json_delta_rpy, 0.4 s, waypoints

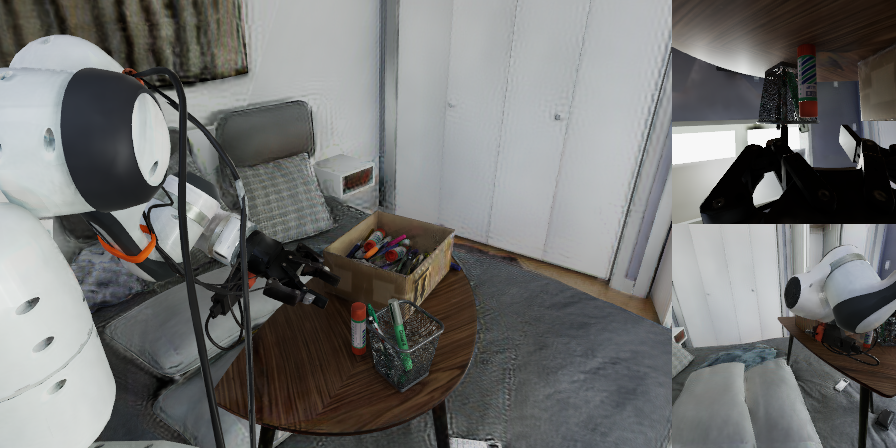R 448 54 122, 25 -89 -38, 96 27 2, 60. Camera -56 -337 581, 72 53 -46, 58 -81 -3

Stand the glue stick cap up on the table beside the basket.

{"arm": {"position": {"x": -3.5, "y": 14.5, "z": 21.0}, "rotation": {"roll": -0.8, "pitch": 0.8, "yaw": -0.4}, "grip": 0.67}}
